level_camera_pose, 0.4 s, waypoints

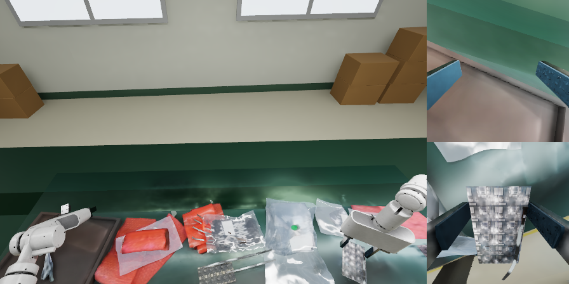R 503 783 296, 0 100 1, 90 0 -44, 71. L -569 789 445, -14 72 68, 95 -11 30, 94. Base. Camera 879, -1 66 75, 100 1 0
R626696324500600501590500456071 L358697361486572568595489530094 B500500500

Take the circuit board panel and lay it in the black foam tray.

R626696324500600501590500456059 L414683381522569569597479490094
